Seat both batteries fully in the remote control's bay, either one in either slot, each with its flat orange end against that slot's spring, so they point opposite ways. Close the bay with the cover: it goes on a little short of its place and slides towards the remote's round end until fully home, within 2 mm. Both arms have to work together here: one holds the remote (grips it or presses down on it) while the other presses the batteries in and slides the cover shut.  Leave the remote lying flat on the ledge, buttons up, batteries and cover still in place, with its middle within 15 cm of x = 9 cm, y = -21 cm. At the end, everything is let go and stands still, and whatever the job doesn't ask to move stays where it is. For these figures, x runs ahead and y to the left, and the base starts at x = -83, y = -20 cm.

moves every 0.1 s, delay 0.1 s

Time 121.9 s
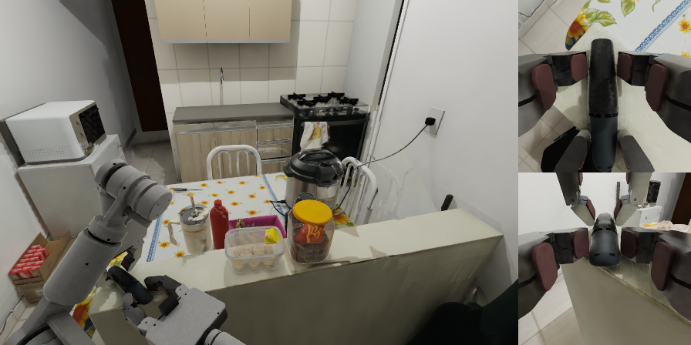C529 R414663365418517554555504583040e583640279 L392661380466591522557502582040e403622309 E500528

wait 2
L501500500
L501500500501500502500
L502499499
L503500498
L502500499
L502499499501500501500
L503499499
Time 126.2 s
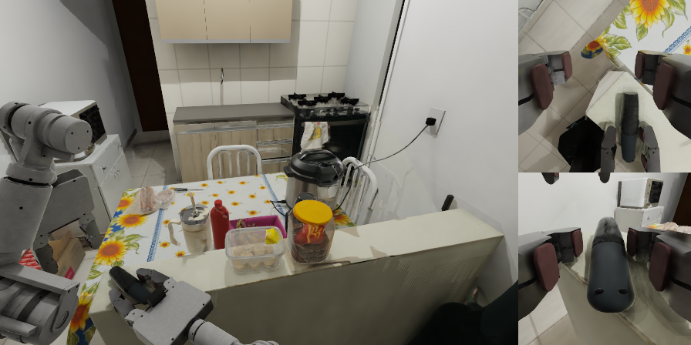C528 R403664369417517554555504584073e572631288 L365643377477596515557501582101e384605317 E500528

R500499501500500500474
R500499500500500500505
hold
R500500500500500500505
hold
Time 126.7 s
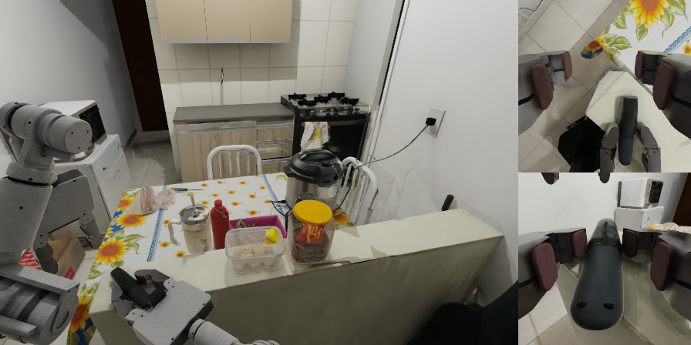C528 R403664369417517554555504584045e572631288 L365643377477596515557501582101e384605317 E500528

R500500500500500500505
hold
hold
R500500500500500500505
hold
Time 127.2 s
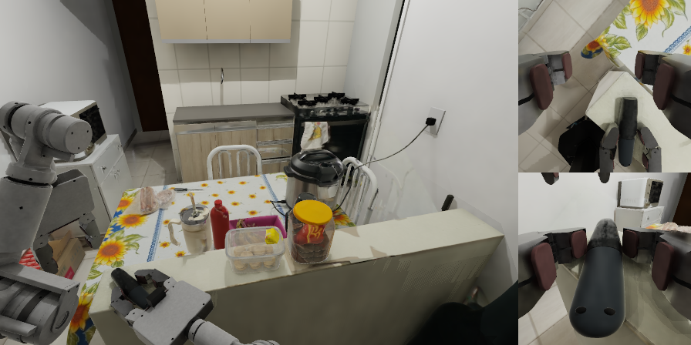C528 R403664369417517554555504583046e572631288 L365643377477596515557501582101e384605317 E500528

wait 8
R500496500
R500492500
R500487500
R500484500
R500483500e504496508
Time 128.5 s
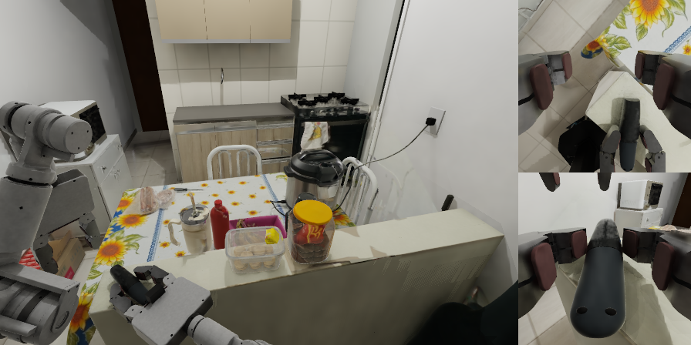C528 R403660369417517554555503584046e573632288 L365643377477596515557501582101e384605317 E500528

R500483500e504492511
R500492499
R500498500
hold
hold
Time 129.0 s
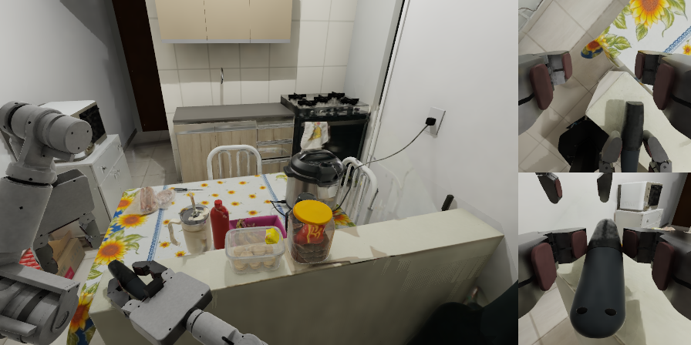C529 R404654371417517554555504584046e575629292 L365641379477596515557501582101e384604319 E500528

hold
R502494502491502506500
R504489503481504513500
R506488503473505519500
R507488504468506522500
R508490506466507523500e500511484
R508491505464508525500e498511482
